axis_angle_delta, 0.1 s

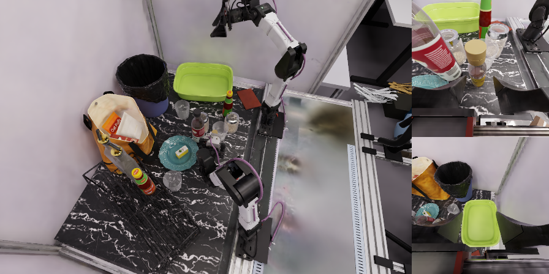R 378 -472 404, 95 18 -26, 18 -98 -1, 86. L 247 -45 71, 4 -98 -19, -100 -4 1, 72. Camera 142 451 972, 15 -49 -86, -96 -28 0

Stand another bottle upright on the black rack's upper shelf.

right position: 0.0 0.0 0.0
left position: 0.7 -0.9 -0.1; rotation: -0.04 0.23 0.97 2.6; gripper: 7.3
